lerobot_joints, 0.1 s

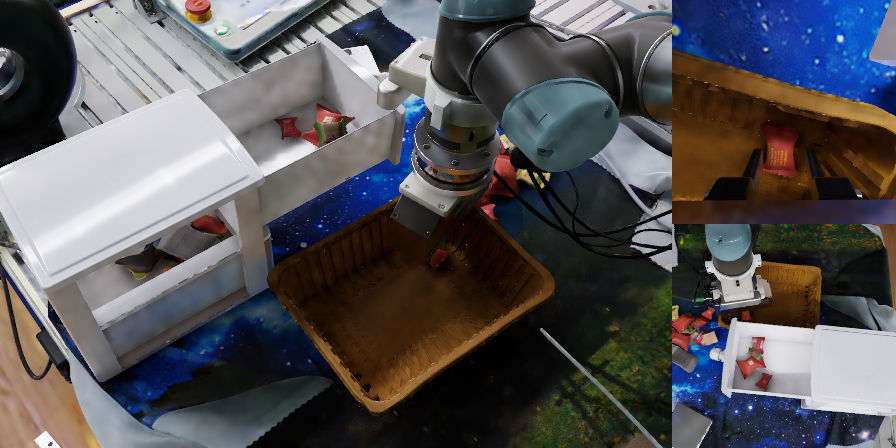R joints -18 -94 123 -119 -90 -28, 420 -16 26, 0 0 -100, 18 -98 0, 36. Camera 123 411 724, 46 -40 -79, -65 -76 1
{"j1.pos": -17.9, "j2.pos": -93.8, "j3.pos": 122.8, "j4.pos": -119.4, "j5.pos": -90.2, "j6.pos": -28.5, "grip.pos": 33}

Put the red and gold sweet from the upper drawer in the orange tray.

{"j1.pos": -17.9, "j2.pos": -93.8, "j3.pos": 122.8, "j4.pos": -119.4, "j5.pos": -90.2, "j6.pos": -28.5, "grip.pos": 34}
